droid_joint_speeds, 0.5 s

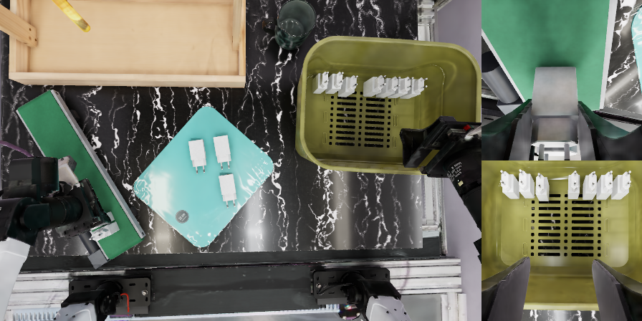R joints -5 75 77 -41 -1 -1, 360 -334 275, 77 -4 -63, -6 -100 0, 56. L joints 5 86 56 -64 1 -18, 191 307 85, -8 -3 -100, 38 -92 -1, 36. Camera 313 0 741, 1 -4 -100, -2 -100 4

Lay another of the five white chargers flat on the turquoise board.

[0.00, 0.00, 0.00, 0.00, 0.00, 0.00, 0.36, -0.10, -0.38, 0.14, -0.05, -0.05, -0.06, 0.71]
